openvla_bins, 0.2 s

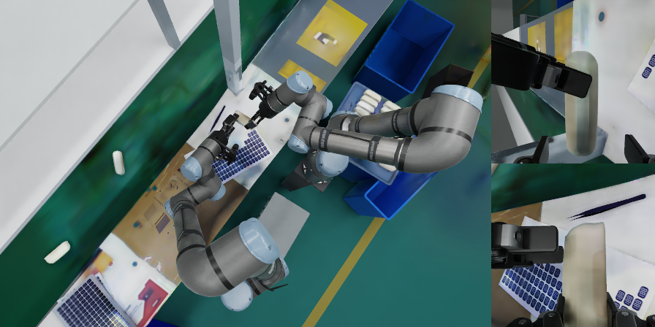R 17 -164 1139, -54 34 77, 47 -64 61, 38. L -45 -172 1134, 46 -64 61, -27 55 79, 72. Camera 1256, 0 -15 -99

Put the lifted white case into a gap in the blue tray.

162 115 132 115 144 151 1 87 143 121 118 110 138 210
